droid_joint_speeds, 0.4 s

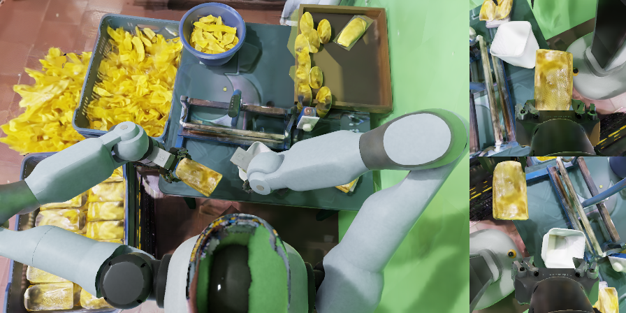R joints 72 74 -107 131 139 -28 33, 317 -48 239, 23 4 -97, 85 -49 18, 82. L joints 144 16 -95 -121 -16 13 56, 328 183 189, 1 -37 -93, -90 39 -17, 74. Camera 47 9 1297, 29 1 -96, 6 -100 1

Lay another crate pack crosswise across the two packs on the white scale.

[-0.12, 0.37, 0.34, -0.17, 0.44, 0.07, 0.33, 0.19, 0.04, 0.61, -0.13, 0.20, -0.12, 0.13, -0.11, 0.68]
